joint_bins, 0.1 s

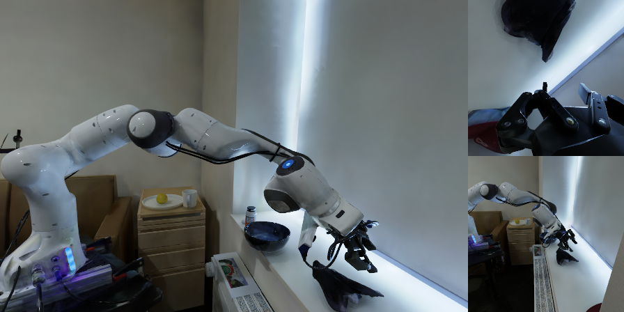R joints -46 62 -21 -64 65 158 -18, 785 458 144, 50 48 -72, -17 87 46, 58. Camera 832 -208 484, -60 79 -14, 80 60 2

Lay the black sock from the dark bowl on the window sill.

128 128 128 128 128 128 128 175
